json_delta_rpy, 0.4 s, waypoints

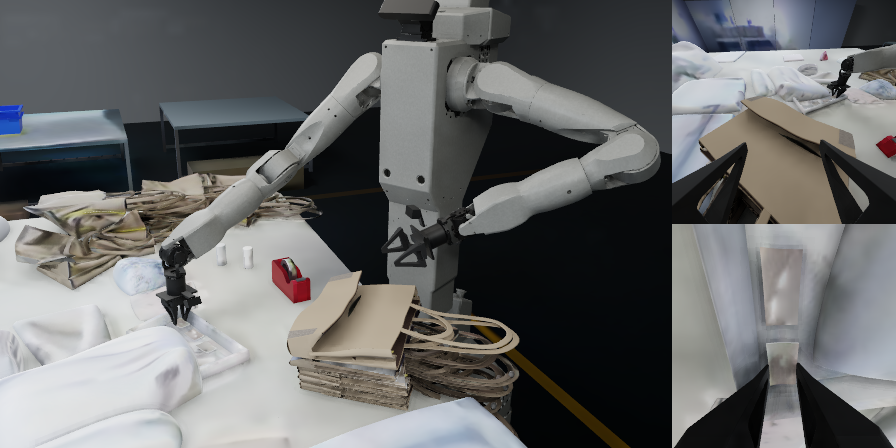R 663 -437 25, 1 3 -100, 99 -15 1, 31. L 436 164 315, 78 -53 -32, -56 -83 -1, 85. Base. Head 0 52. Camera 1723 1009 960, -73 -59 -34, -62 78 0

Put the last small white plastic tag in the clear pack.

{"right": {"position": {"x": 4.5, "y": 4.8, "z": -3.6}, "rotation": {"roll": 0.3, "pitch": -0.7, "yaw": 0.6}, "grip": 0.46}, "left": {"position": {"x": -0.4, "y": 0.8, "z": -0.7}, "rotation": {"roll": 0.4, "pitch": 0.0, "yaw": 0.5}}, "head": {"pan": -0.1, "tilt": -0.1}}
